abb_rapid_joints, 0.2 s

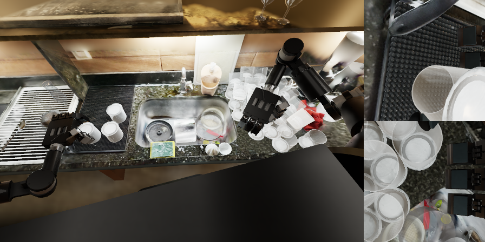R joints 143 -25 -126 -69 -52 -125 89, 336 -478 123, 21 -37 -91, 4 -92 38, 34, tips -112 -66 130, -103 -104 130, -79 -123 130, -56 -142 123. L joints -113 -30 -8 105 59 -78 60, 518 352 62, -1 -14 -99, 83 55 -8, 56, tips -107 55 138, -133 142 133, -94 145 134, -66 157 127. Torso joints 120. Base. Head -14 57. Camera 40 -17 767, 53 -13 -84, -24 -97 0
T_ROB_R: MoveAbsJ [142.8,-25.3,-125.6,-68.7,-52.4,-125.2,89.0], vmax, fine, tool0;
T_ROB_R: g_MoveTo 34.1;
T_ROB_R: Set_thumb [-112.3,-65.9,130.1];
T_ROB_R: Set_index [-102.7,-104.1,129.9];
T_ROB_R: Set_middle [-79.0,-122.9,129.5];
T_ROB_R: Set_ring [-56.4,-142.2,123.3];
T_ROB_L: MoveAbsJ [-112.6,-30.3,-7.6,105.0,59.4,-77.7,59.7], vmax, fine, tool0;
T_ROB_L: g_MoveTo 56.2;
T_ROB_L: Set_thumb [-107.0,55.2,138.2];
T_ROB_L: Set_index [-132.8,141.8,133.1];
T_ROB_L: Set_middle [-94.2,144.6,133.9];
T_ROB_L: Set_ring [-65.7,156.9,126.6];
Set_torso [119.6];
Set_base [0.0,0.0,0.0];
Set_head [-14.2,57.3];

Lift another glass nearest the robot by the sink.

T_ROB_R: MoveAbsJ [143.7,-26.8,-126.9,-66.0,-53.8,-125.4,87.1], vmax, fine, tool0;
T_ROB_R: g_MoveTo 33.2;
T_ROB_R: Set_thumb [-112.5,-66.2,129.8];
T_ROB_R: Set_index [-102.6,-104.0,129.8];
T_ROB_R: Set_middle [-78.9,-122.8,129.4];
T_ROB_L: g_MoveTo 54.2;
T_ROB_L: Set_thumb [-107.4,54.8,138.4];
T_ROB_L: Set_index [-132.4,141.3,133.9];
T_ROB_L: Set_ring [-65.9,157.2,126.6];
Set_head [-14.2,57.2];
